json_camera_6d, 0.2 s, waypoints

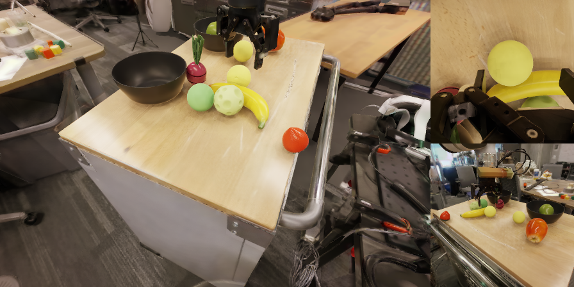R 63 -188 483, 3 70 71, 69 51 -52, 83. Camera 300, 0 -68 -73
{"arm": {"position": [0.063, -0.188, 0.483], "rotation": [0.727, -0.506, 0.465, 0.686, 0.506, -0.523], "gripper": 0.083}}

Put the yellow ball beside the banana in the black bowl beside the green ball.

{"arm": {"position": [0.059, -0.192, 0.485], "rotation": [0.700, -0.526, 0.483, 0.714, 0.512, -0.478], "gripper": 0.084}}
